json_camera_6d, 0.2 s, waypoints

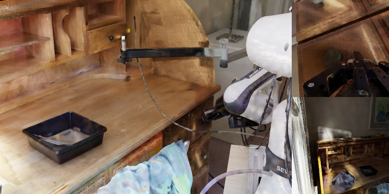R 213 92 1358, -52 49 70, -79 3 -61, 0. Camera 715, 0 -91 -40
{"arm": {"position": [0.213, 0.092, 1.358], "rotation": [0.321, 0.873, -0.368, -0.791, 0.033, -0.611], "gripper": 0.000}}

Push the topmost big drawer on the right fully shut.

{"arm": {"position": [0.221, 0.076, 1.344], "rotation": [0.314, 0.873, -0.374, -0.802, 0.033, -0.596], "gripper": 0.000}}
